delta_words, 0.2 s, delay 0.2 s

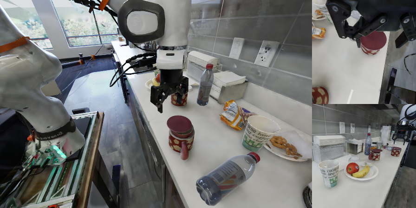R 42 272 378, -1 100 -1, -82 -1 -57, 88. Camera 412, -2 56 83, 100 4 0

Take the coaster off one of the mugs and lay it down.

R right 5 away 2 cw 4
